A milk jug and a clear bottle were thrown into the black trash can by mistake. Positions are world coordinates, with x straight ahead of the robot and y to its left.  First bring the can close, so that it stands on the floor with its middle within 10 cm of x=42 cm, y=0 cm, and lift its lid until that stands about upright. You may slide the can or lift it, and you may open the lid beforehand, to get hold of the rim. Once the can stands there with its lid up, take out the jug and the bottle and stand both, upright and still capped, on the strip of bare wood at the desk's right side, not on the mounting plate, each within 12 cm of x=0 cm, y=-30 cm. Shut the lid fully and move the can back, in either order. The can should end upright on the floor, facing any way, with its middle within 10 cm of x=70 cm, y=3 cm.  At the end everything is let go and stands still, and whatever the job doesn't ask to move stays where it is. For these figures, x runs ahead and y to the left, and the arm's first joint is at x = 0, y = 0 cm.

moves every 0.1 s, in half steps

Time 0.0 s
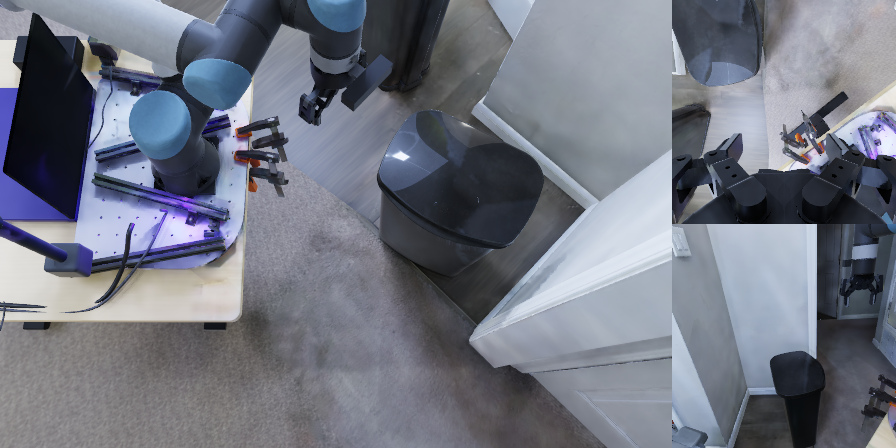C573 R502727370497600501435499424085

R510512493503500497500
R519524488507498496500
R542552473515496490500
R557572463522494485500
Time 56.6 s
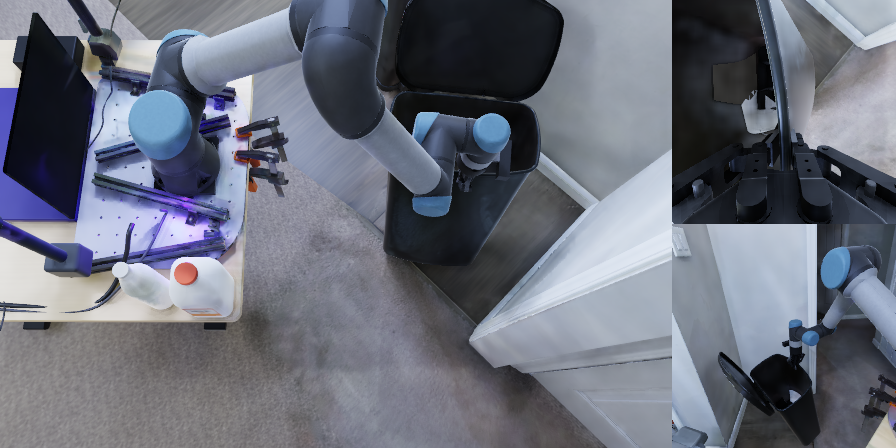C573 R585838380500600505487505401009

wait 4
R500504497
R500510492
R500516489
R495522487
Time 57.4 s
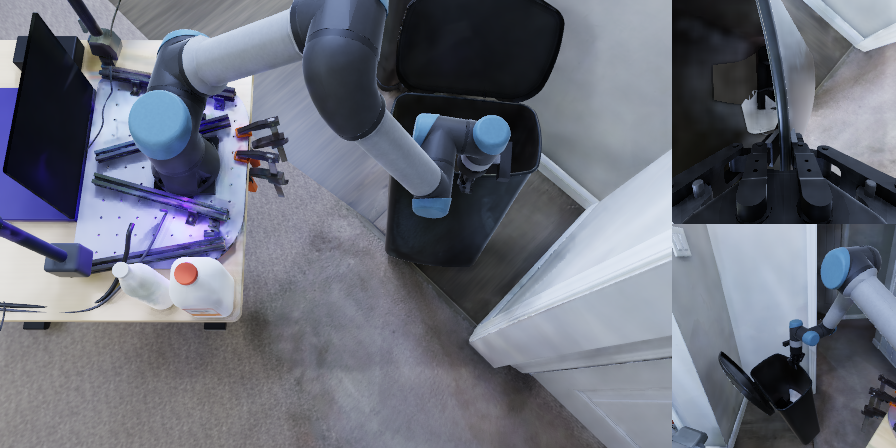C573 R585839379501600505487505401009

R496518493499500501515
R496514496499500501515
R497512497500500503515
R494512497500500503506
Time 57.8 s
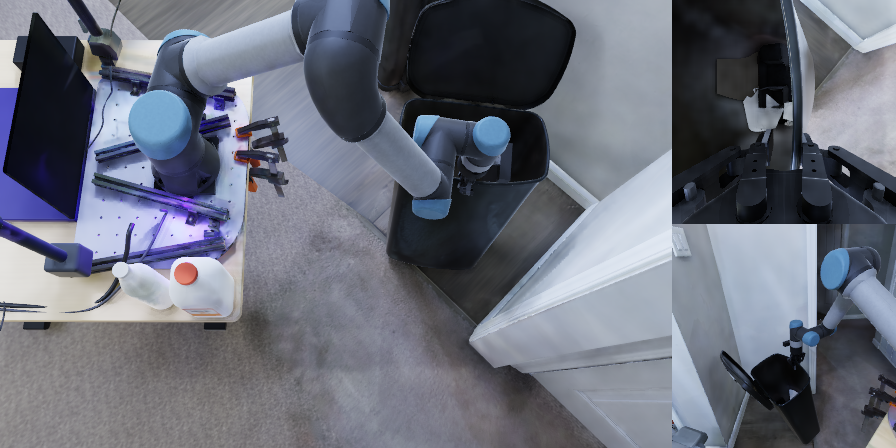C573 R586839378502600505487505401024

R491514497
R489516497
R492512500
R493510499
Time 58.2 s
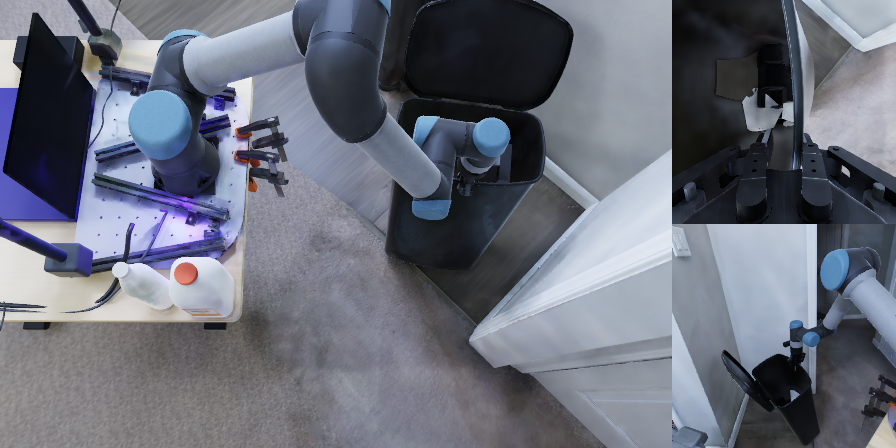C573 R585840378501600505487505401024

R494506500
R496506499
R497504500
R495506487
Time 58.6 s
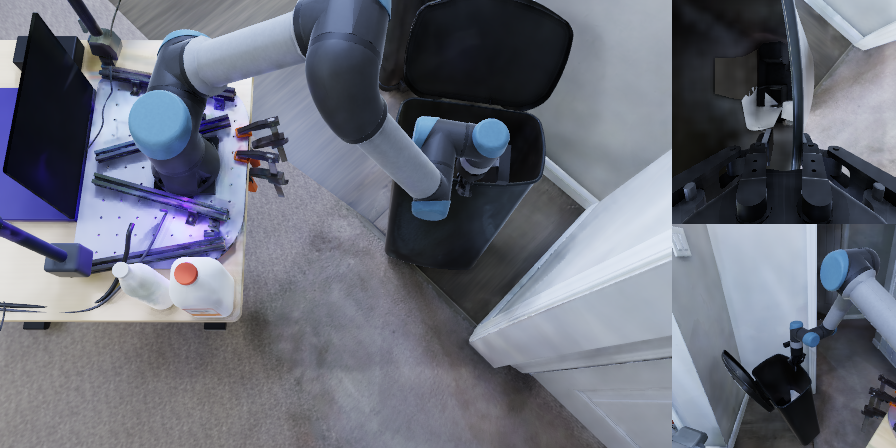C573 R585841378501600505487505401024

R495506473
R493512446
R491516431
R488520417
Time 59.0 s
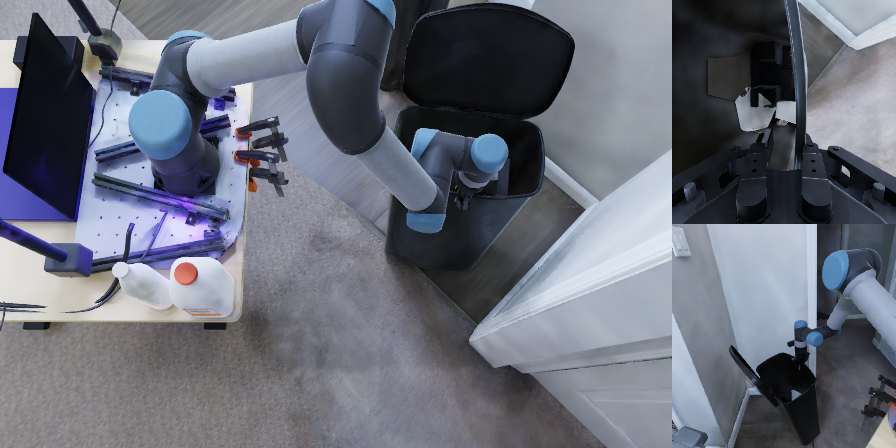C573 R584842370500600505487505401024

R488522414
R488524414
R488526417
R490524427500500500519
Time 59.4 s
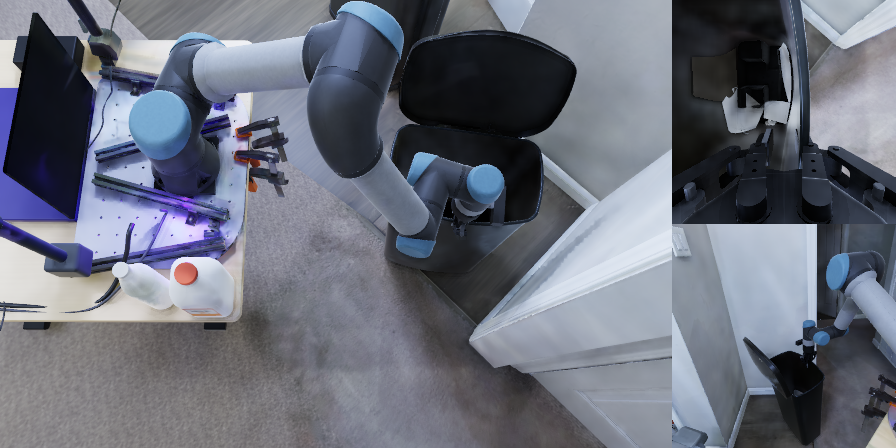C573 R582846355500600505487505401024

R493522435501500499519
R494518451501500499531
R497512456499500499518
R501506476499500499513
